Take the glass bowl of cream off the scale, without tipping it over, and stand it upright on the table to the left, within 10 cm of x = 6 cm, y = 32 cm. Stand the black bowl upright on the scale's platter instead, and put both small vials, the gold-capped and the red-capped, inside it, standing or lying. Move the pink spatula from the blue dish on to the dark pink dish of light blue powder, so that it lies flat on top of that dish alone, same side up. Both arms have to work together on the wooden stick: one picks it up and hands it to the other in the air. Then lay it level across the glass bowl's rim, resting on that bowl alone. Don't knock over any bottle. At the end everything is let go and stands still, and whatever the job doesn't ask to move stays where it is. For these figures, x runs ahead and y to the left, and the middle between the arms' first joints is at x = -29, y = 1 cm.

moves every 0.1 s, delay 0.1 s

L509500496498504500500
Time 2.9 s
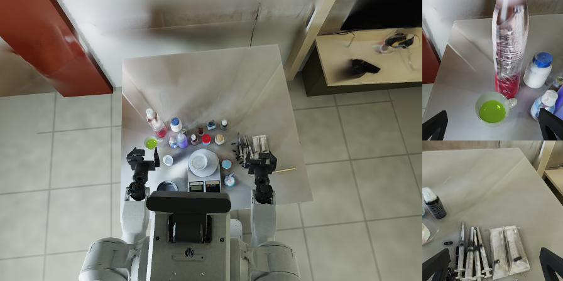C573 R554822336502540591600499498089e543805178 L428820340501539592600500499089e430805181

L516504489496507500500
L534505481493515501500
L545505474491520502500
L552505471490523503500
L552503472490524504500
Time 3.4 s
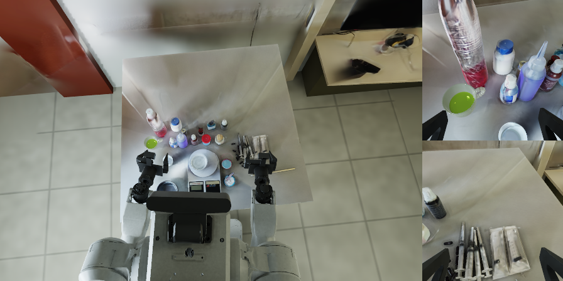C573 R554822336502540591600499498089e543805178 L444821333520546586597500477089e422804179

L548503474491522504500
L541502477492520504500
L533502482494516504500
L530502484495514504500
L523506489496511504500
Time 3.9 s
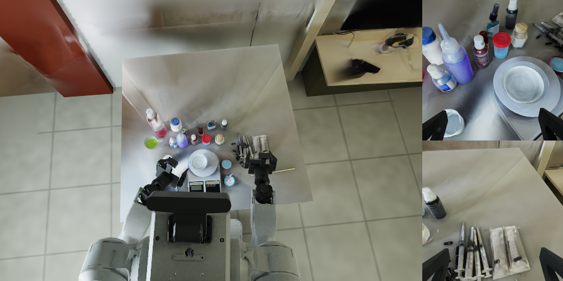C573 R554822336502540591600499498089e543805178 L467822321544559567584500445089e406802183

L521510491496510503500
L516513497497507503500
L514515501498505502500
L509517505
L506516506
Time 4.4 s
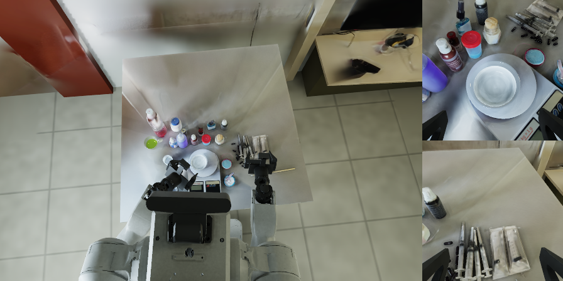C573 R554822336502540591600499498089e543805178 L477825319551563559575501434089e402804190

L503512505
L502510503
L501507501
L500507501
L500505500
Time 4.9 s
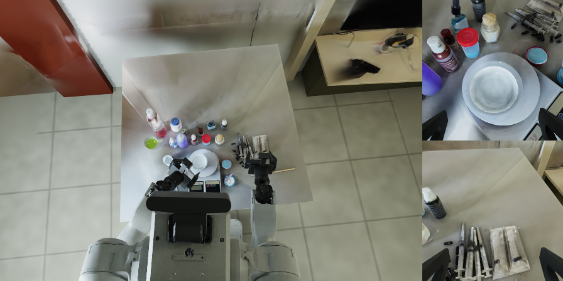C573 R554822336502540591600499498089e543805178 L479829321551563558575501433089e403805192

L500504499
L499503499
L499504498
L499504498
L499504498
L499503499
hold
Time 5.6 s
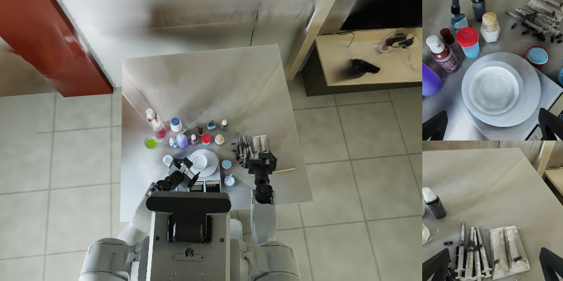C573 R554822336502540591600499498089e543805178 L479829321551563558575501434089e403805192

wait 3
L502507502
L505514504
L507523507
L510527509
L511521514
